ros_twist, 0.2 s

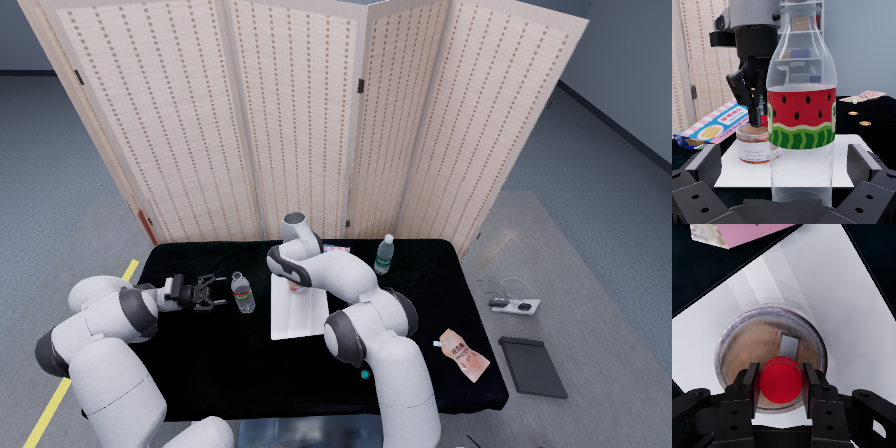R 662 99 87, -1 1 -100, -42 -91 -1, 28. L 554 352 124, 24 -97 1, -97 -24 -3, 85. Camera -60 -49 1156, 69 1 -72, 5 -100 4

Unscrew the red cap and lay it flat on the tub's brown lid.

right_twist: {linear: {x: 0.003, y: -0.001, z: 0.002}, angular: {x: 0.00, y: 0.00, z: 0.00}}
right_gripper: {position: 0.013}
left_twist: {linear: {x: -0.005, y: 0.023, z: -0.002}, angular: {x: 0.00, y: 0.03, z: 0.01}}
left_gripper: {position: 0.085}
